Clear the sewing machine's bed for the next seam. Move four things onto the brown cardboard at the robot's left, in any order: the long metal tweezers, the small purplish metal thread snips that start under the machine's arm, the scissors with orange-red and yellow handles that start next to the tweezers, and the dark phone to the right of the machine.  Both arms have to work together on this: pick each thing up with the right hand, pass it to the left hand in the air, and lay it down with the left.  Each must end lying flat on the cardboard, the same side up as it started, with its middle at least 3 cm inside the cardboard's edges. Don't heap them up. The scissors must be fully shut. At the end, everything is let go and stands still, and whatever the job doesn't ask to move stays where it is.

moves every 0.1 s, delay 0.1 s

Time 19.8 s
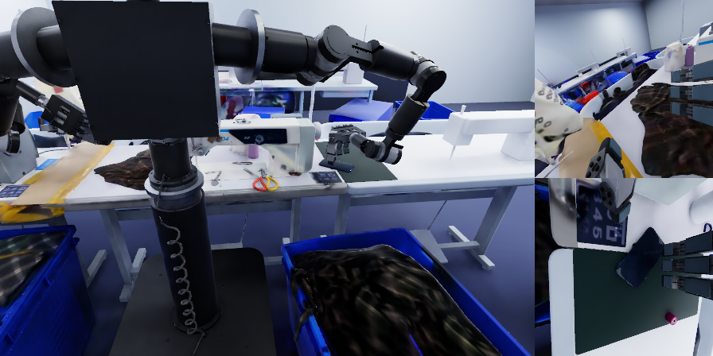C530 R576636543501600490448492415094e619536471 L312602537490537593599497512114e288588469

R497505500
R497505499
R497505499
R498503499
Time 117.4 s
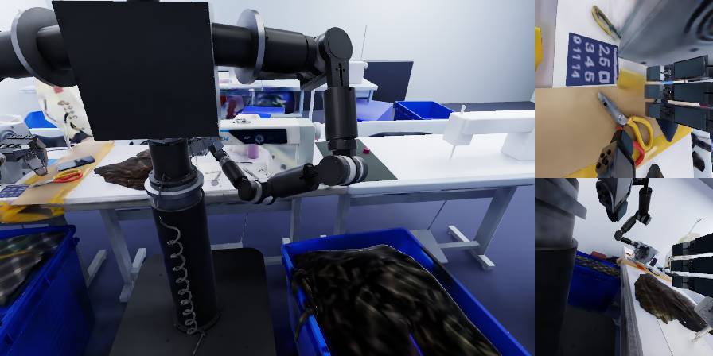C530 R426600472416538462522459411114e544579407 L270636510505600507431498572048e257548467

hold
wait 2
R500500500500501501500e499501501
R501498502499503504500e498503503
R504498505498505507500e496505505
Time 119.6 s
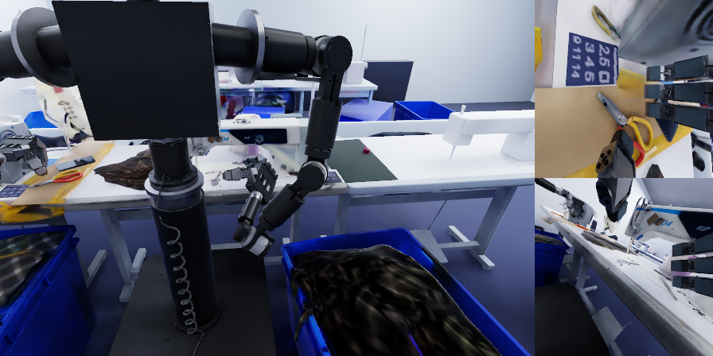C530 R470629492414538534452461422114e532593425 L270636510505600507431498572048e257548467

hold
hold
R494506516499501497500e495504508
R480516552497502491500e485511526
R471518577496502487500e479515539
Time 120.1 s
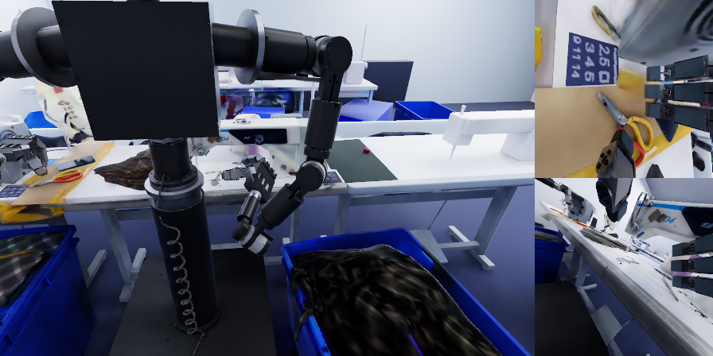C530 R467632498416543534449462423114e531594427 L270636510505600507431498572048e257548467

R476510563498501490500e483511533
R489501527500500497500e492504514
R498499506
hold
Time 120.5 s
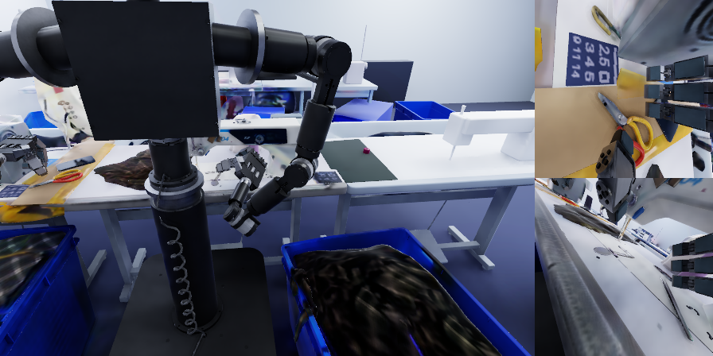C530 R460635518422552534444465425114e525598438 L270636510505600507431498572048e257548467

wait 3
R500501500
R499501500
R498502499
R498501500
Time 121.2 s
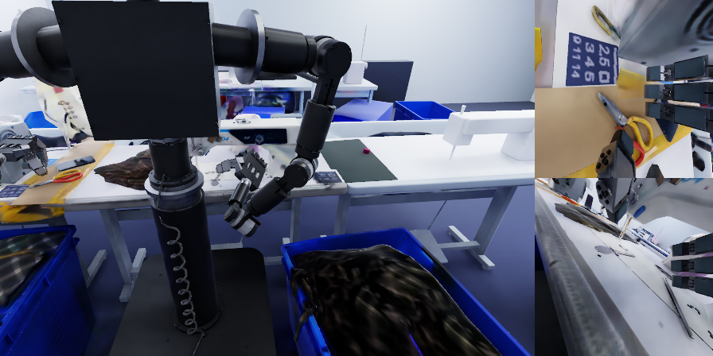C530 R460636518422553534444466425114e524598438 L270636510505600507431498572048e257548467

R499502500
R499503499
R499502500
R499501500
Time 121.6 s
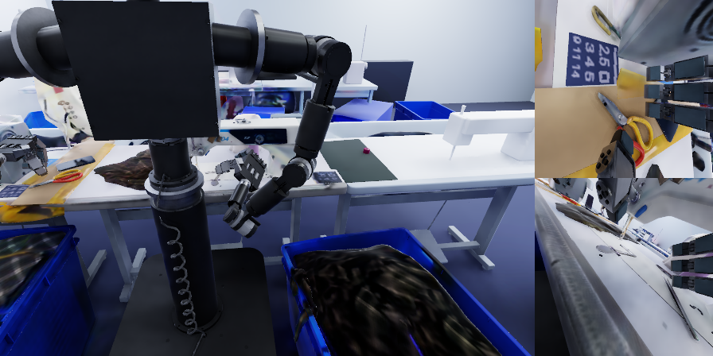C530 R459637518422553534444466424114e523597438 L270636510505600507431498572048e257548467

hold
hold
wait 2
R500502500
R500502500
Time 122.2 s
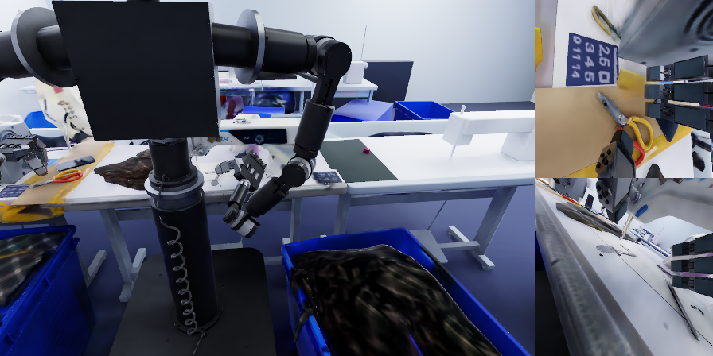C530 R459637518422553534444466424114e523597438 L270636510505600507431498572048e257548467

R500502500
R500502500
R500502500
R500503500
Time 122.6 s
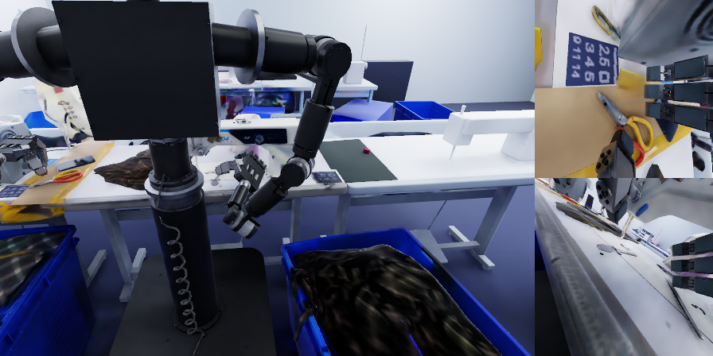C530 R459638518422552534444466424114e522597439 L270636510505600507431498572048e257548467

R500503500
R500503500
R500503500
R500503500
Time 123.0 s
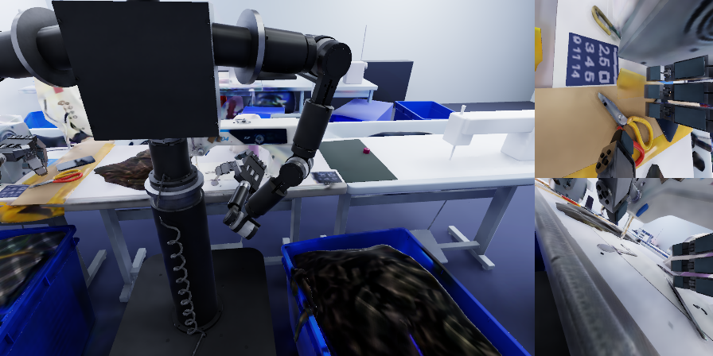C530 R459638518421551534445466424114e521597439 L270636510505600507431498572048e257548467

R500503501
R500503501
R500500500
R500500500
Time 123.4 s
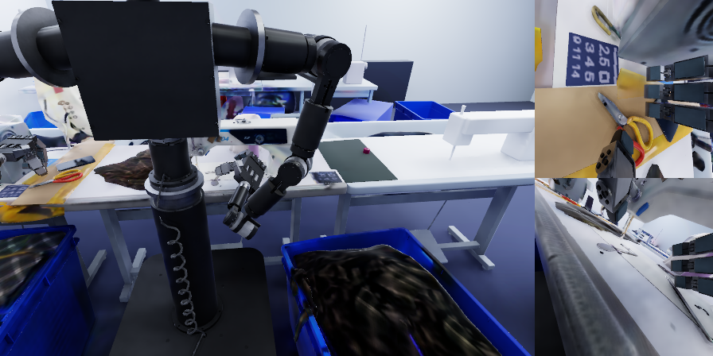C530 R458638518421551534445466424114e520597440 L270636510505600507431498572048e257548467

hold
hold
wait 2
R503501495
R506501490
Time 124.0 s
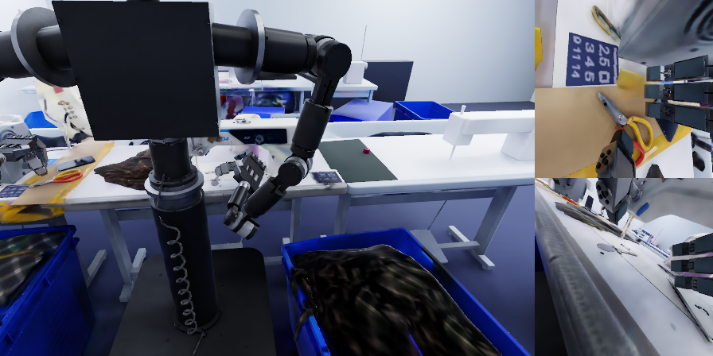C530 R458638518421551534445466424114e520597439 L270636510505600507431498572048e257548467

R507501487
R507501487
R508501487
R508501488
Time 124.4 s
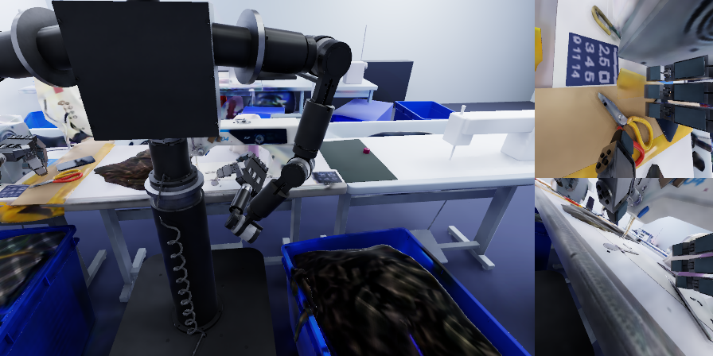C530 R461638513421551534445466424114e522597436 L270636510505600507431498572048e257548467

R507501489
R506501488
R507501487
R507501487
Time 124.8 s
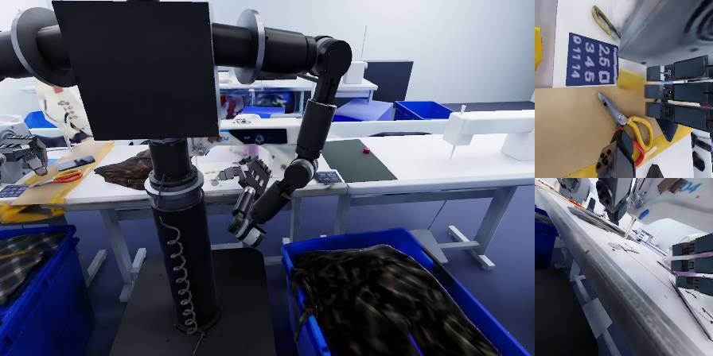C530 R464638508421551534445466424114e525596434 L270636510505600507431498572048e257548467

R507501488
R507500488
R507500487
R507501487
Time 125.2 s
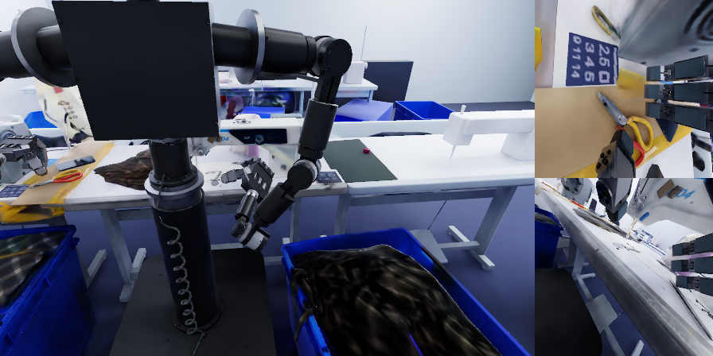C530 R467638503421551534445466424114e527595431 L270636510505600507431498572048e257548467

R505501492
R505501492
R506500489
R506500488
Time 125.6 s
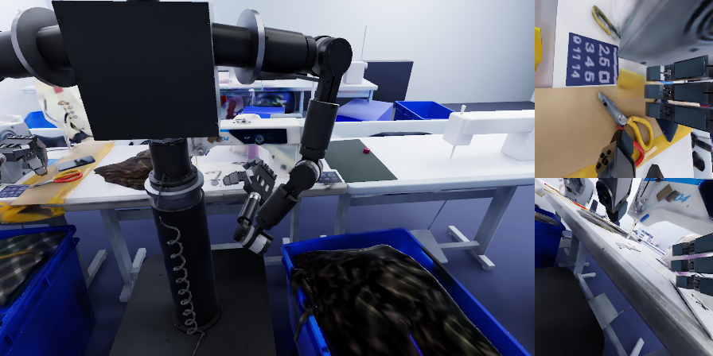C530 R469639498421551534445466424114e528594429 L270636510505600507431498572048e257548467

R506501488
R506501489
R506501490
R505500491
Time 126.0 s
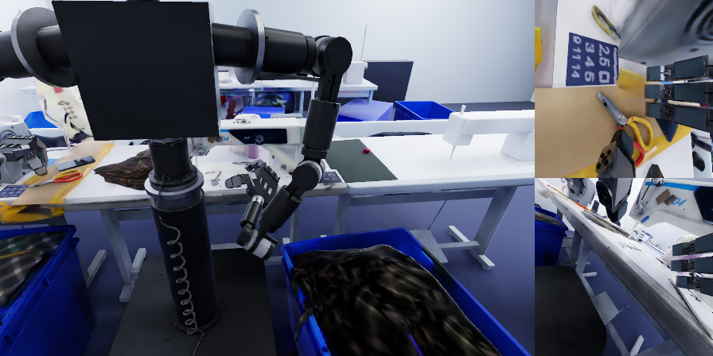C530 R472639494421551534445466424114e529593426 L270636510505600507431498572048e257548467

R505500492
R504501493
R503500494500502500500
R503500495
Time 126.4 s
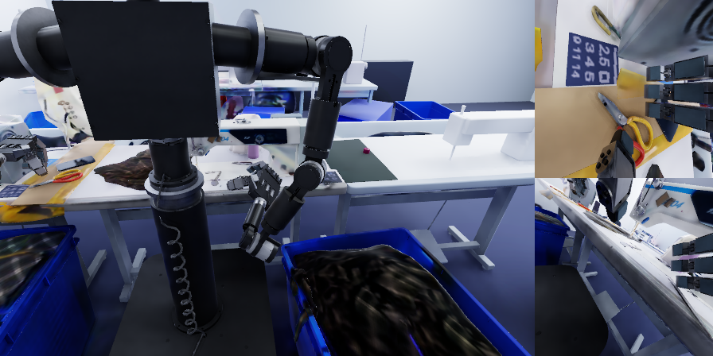C530 R474639491422551535444466424114e530593425 L270636510505600507431498572048e257548467

R502500495
R503500495500502500500
R503501496
R502500496
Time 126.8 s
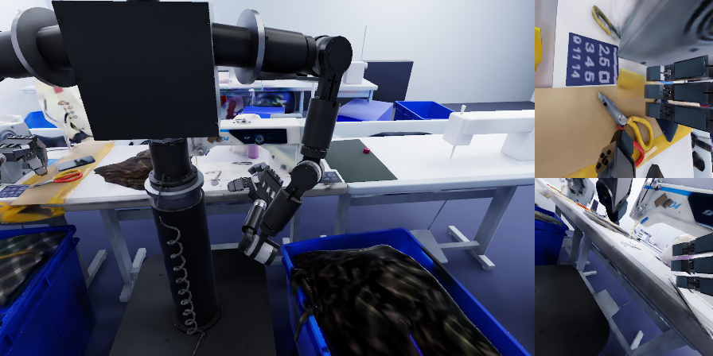C530 R475639488422551537443466426114e528592424 L270636510505600507431498572048e257548467

R502500496
R502501497500501500500
R501500497
R501500498499501500500
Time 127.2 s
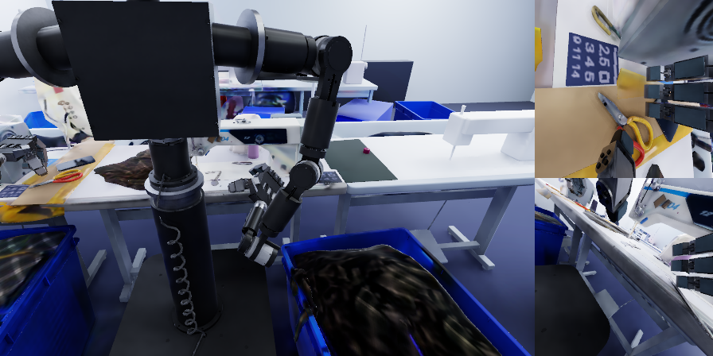C530 R476639487423551537442466426114e527591423 L270636510505600507431498572048e257548467

R501501498
R501500498500501500500
R502500498
R501501498
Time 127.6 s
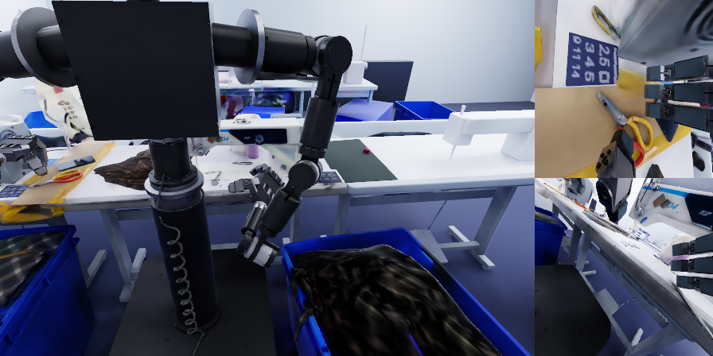C530 R476639486423551538441465427114e526591423 L270636510505600507431498572048e257548467

R501501498
R501500498500501500500
R501500498
R501500498
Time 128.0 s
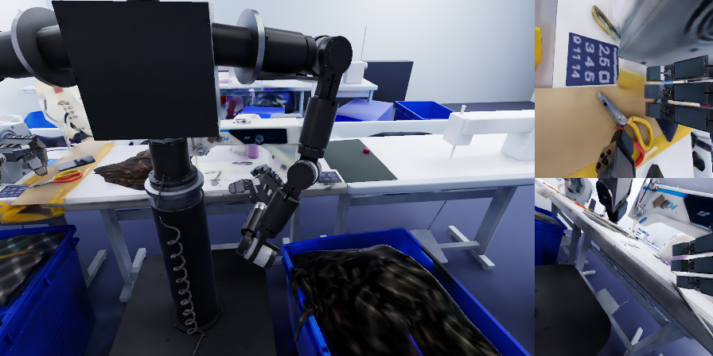C530 R477639485423551539440466427114e525591423 L270636510505600507431498572048e257548467

R502500498500501499500
R502501498
hold
hold
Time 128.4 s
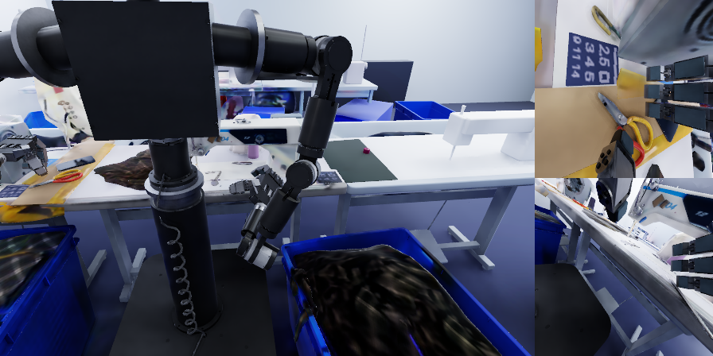C530 R477639484424552539439466428114e525590422 L270636510505600507431498572048e257548467

hold
hold
R500496500
R500493500
R499488500
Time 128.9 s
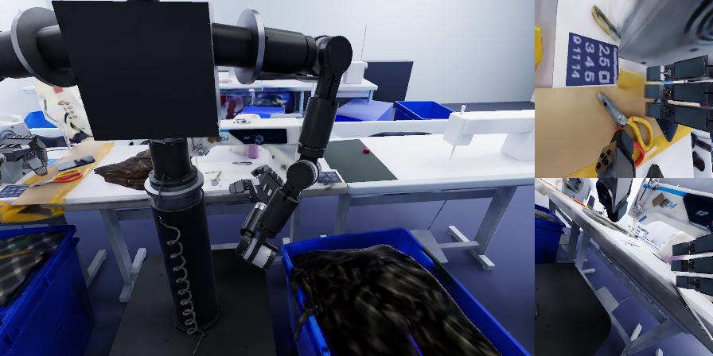C530 R478638484425553540438466429114e526590422 L270636510505600507431498572048e257548467

R500485499
R500485499500500501472
R500486499500500501472
R500488499500500501480
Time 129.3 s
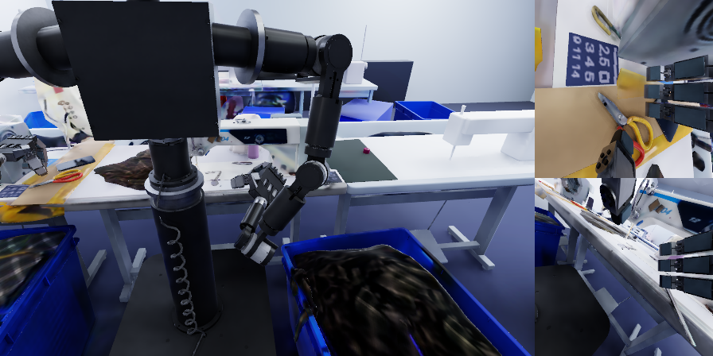C530 R478633484425553540438465429085e531589419 L270636510505600507431498572048e257548467

R500490500500500500474
R500491500500500500487
R500492500501499500482
R500496499
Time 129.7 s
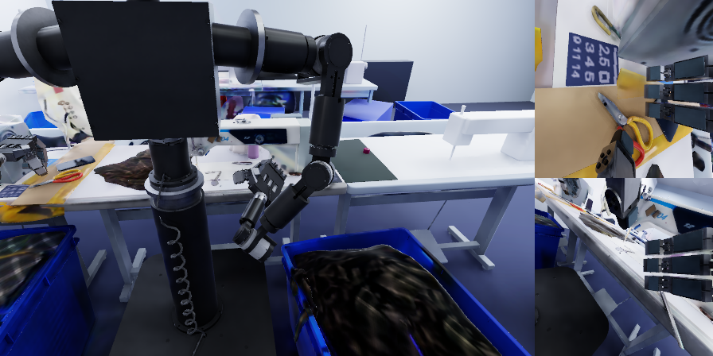C530 R478629485425553540438465429043e535588418 L270636510505600507431498572048e257548467

hold
hold
hold
R500500501499501499500e499499498
R503504503497502496500e499496495
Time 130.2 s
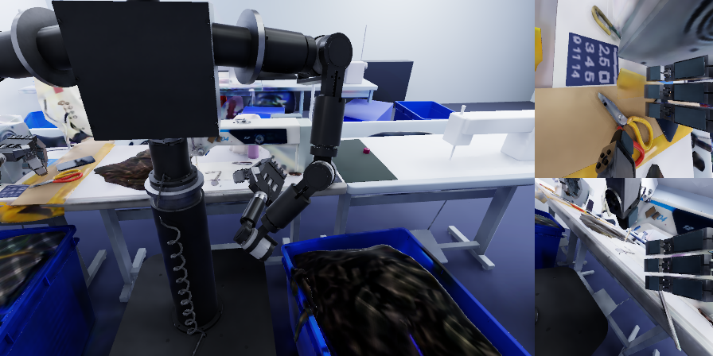C530 R478628484425553540438466429044e536588417 L270636510505600507431498572048e257548467

R507509506496502491500e501493491
R512514509494503485500e501490488
R519517511493504481500e502488486
R526518512493504478500e503486485
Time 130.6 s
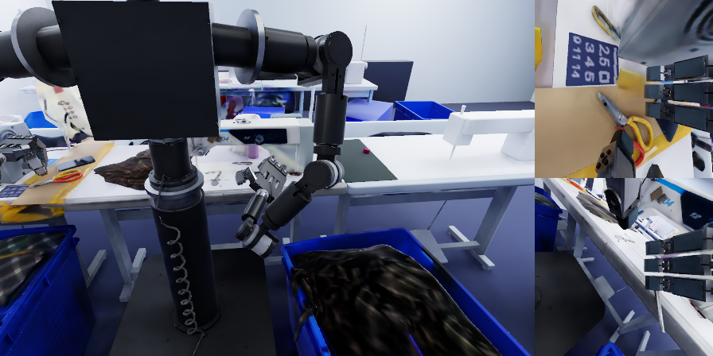C530 R482633488437568538430472434044e536585414 L270636510505600507431498572048e257548467

R534520512492503475500e504485485
R540520511492503473500e504485486
R543518510493503473500e503487488
R540515508494502475500e503489491
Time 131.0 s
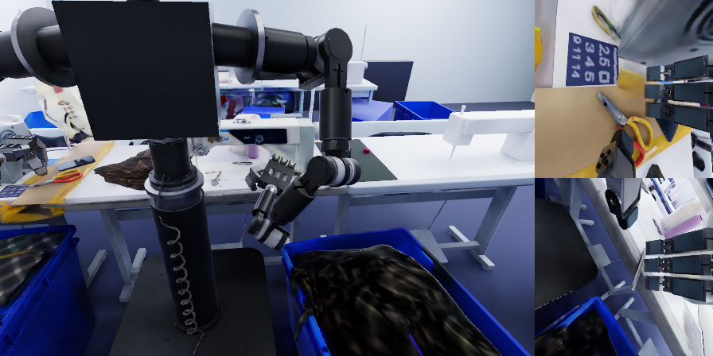C530 R497641493469590532420494440044e537579408 L270636510505600507431498572048e257548467

R534511504495501480500e503491493
R521506502497500489500e502494495
R508502501499500496500e500498498
hold
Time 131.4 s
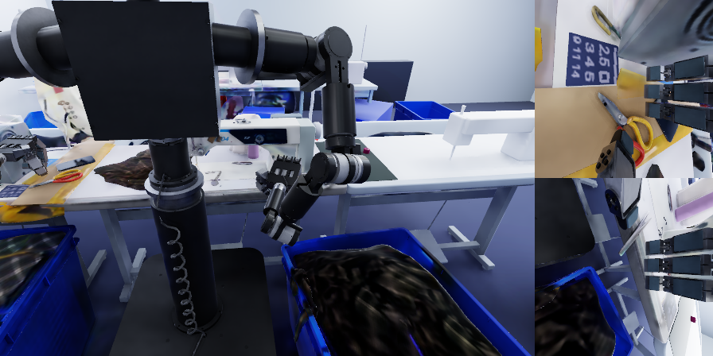C530 R509645494492596526420510441044e538576405 L270636510505600507431498572048e257548467

hold
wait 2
R502503501500502500500
R503506503500504500500
R501504503
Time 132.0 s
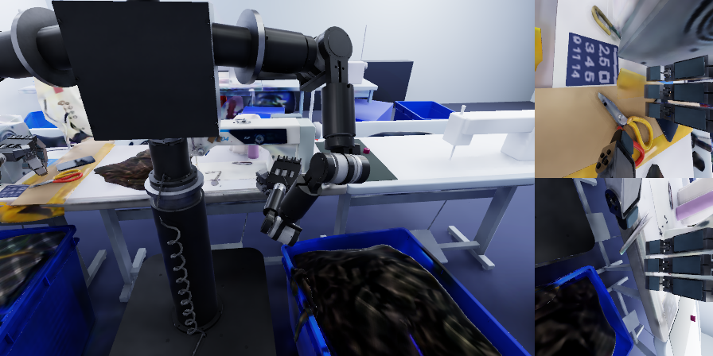C530 R509646495493596526419510442044e537576406 L270636510505600507431498572048e257548467

R501503502500502500500
R502505502500503499500
R502505503500503499500
R501503502500502500500
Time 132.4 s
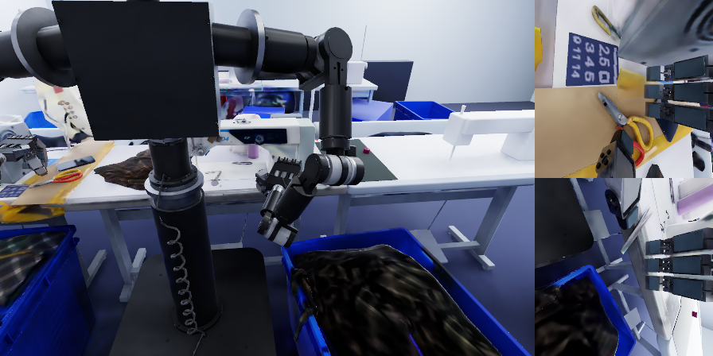C530 R510648496494596527417510445044e535578408 L270636510505600507431498572048e257548467

R501503501e502506506
R500504500e504507506
R500504500
R501503501
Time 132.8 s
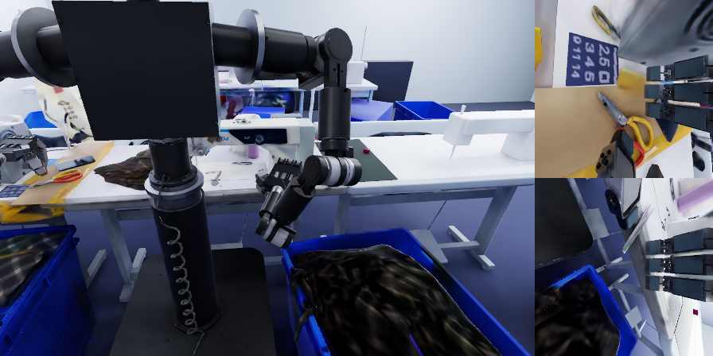C530 R510649496494596527416510447044e535580409 L270636510505600507431498572048e257548467

R501502501500501500481
R501501500500500500481
R500502500
R500503500500500500495
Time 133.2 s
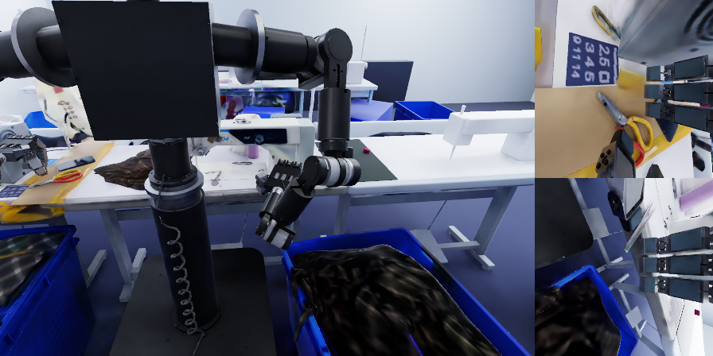C530 R510650496495596527416510446025e535581410 L270636510505600507431498572048e257548467

R501502500
R501502501
R500502500
R500502500
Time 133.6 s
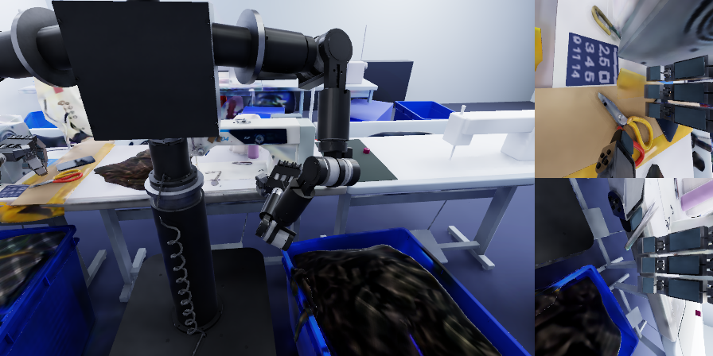C530 R510651496494596526416510446020e535581411 L270636510505600507431498572048e257548467

R500502501e504505505
R501503500e504505505
R501503500
R501502501
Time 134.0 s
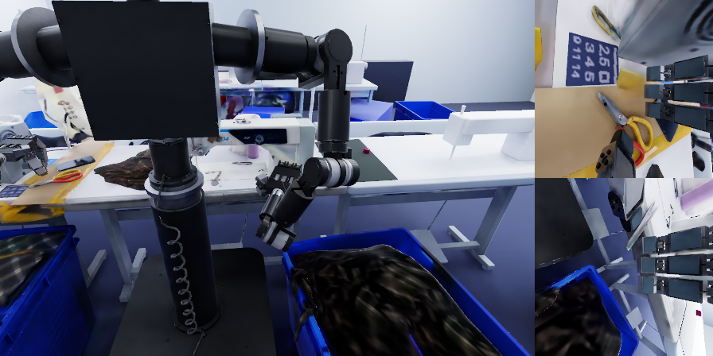C530 R510652496494596527416510447020e535583412 L270636510505600507431498572048e257548467

R501502501
R500502500
hold
R501500501
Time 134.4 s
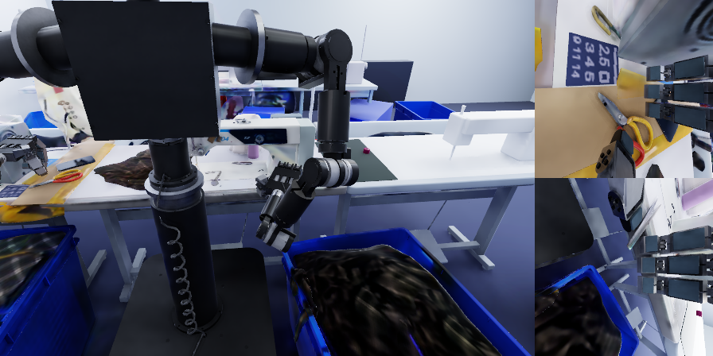C530 R510653496494596527416510446020e535583412 L270636510505600507431498572048e257548467

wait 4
R501500500500500500493
R501500500500500500493
R501500500500500500496
hold
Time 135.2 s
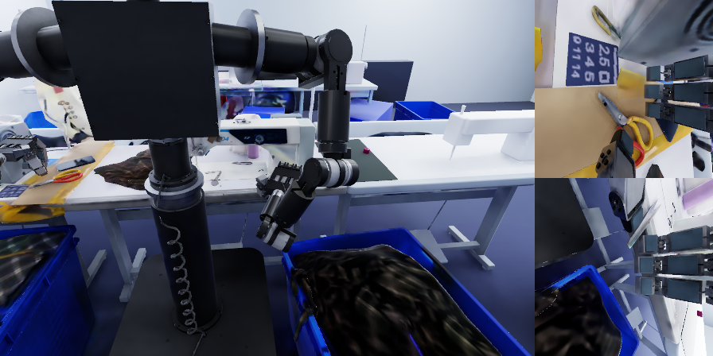C530 R510653496494596527416510446008e535583413 L270636510505600507431498572048e257548467

R500500500500500500506
hold
R500500500500500500505
R500500500500500500505
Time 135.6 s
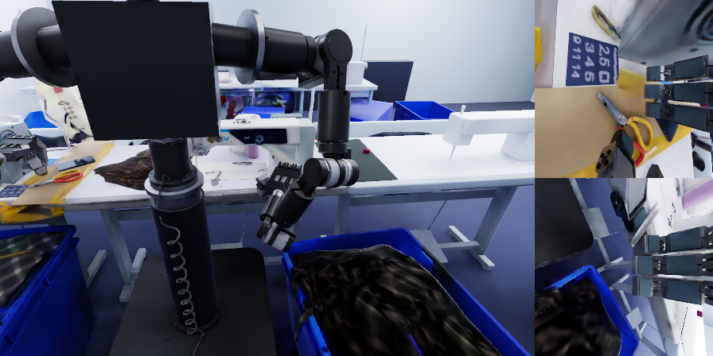C530 R510653496494596527416510446005e535583413 L270636510505600507431498572048e257548467

hold
hold
R500500500500500500496
hold
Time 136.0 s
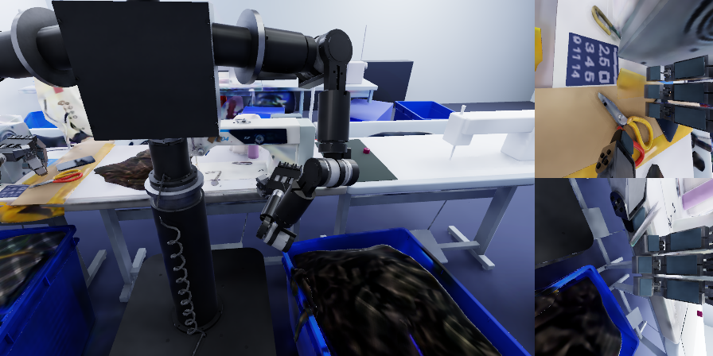C530 R510653496494596527416510446003e535583413 L270636510505600507431498572048e257548467

hold
hold
R500498500
R500496500
